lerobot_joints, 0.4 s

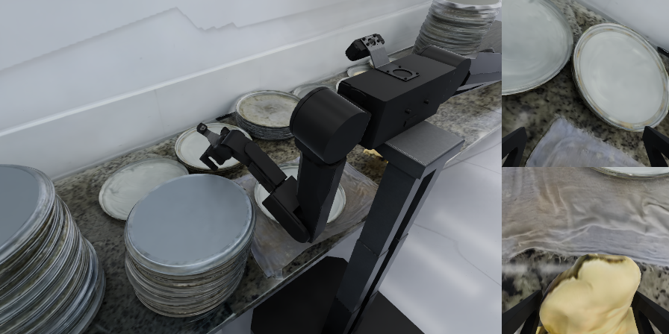R joints -3 77 48 -97 -4 45 -11, 175 -367 90, -3 54 -84, 100 4 0, 76. L joints 6 7 10 114 6 15 -70, 438 235 219, 76 1 -65, 31 -89 35, 99. Camera -329 640 892, 61 -45 -66, -59 -80 0
{"right_j1.pos": -2.8, "right_j2.pos": 76.7, "right_j3.pos": 48.1, "right_j4.pos": -97.1, "right_j5.pos": -4.0, "right_j6.pos": 45.2, "right_j7.pos": -11.4, "right_grip.pos": 76, "left_j1.pos": 6.4, "left_j2.pos": 6.6, "left_j3.pos": 10.0, "left_j4.pos": 113.7, "left_j5.pos": 6.4, "left_j6.pos": 15.0, "left_j7.pos": -69.7, "left_grip.pos": 99}

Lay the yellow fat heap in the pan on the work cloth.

{"right_j1.pos": -3.3, "right_j2.pos": 80.7, "right_j3.pos": 47.3, "right_j4.pos": -89.2, "right_j5.pos": 3.7, "right_j6.pos": 45.9, "right_j7.pos": -45.5, "right_grip.pos": 73, "left_j1.pos": 6.4, "left_j2.pos": 6.6, "left_j3.pos": 10.0, "left_j4.pos": 113.7, "left_j5.pos": 6.4, "left_j6.pos": 15.0, "left_j7.pos": -69.7, "left_grip.pos": 99}
